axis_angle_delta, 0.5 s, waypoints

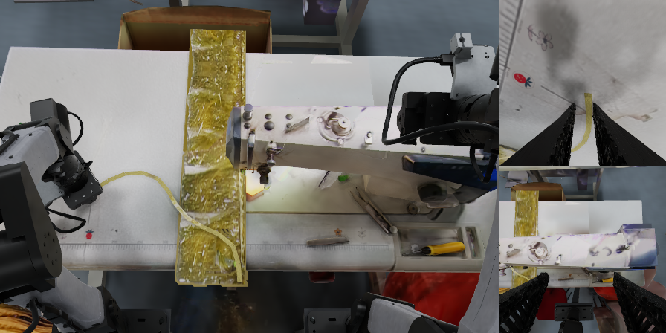R 275 -276 322, 47 -2 -88, -2 -100 1, 93. L 264 309 13, -1 0 -100, 81 59 -1, 26. Camera -21 15 845, 39 -4 -92, -1 -100 4

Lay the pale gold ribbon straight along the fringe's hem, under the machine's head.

right position: 0.0 0.0 0.0; gripper: 9.4
left position: 0.0 0.1 -0.5; rotation: 0.26 -0.41 0.88 0.6; gripper: 1.6
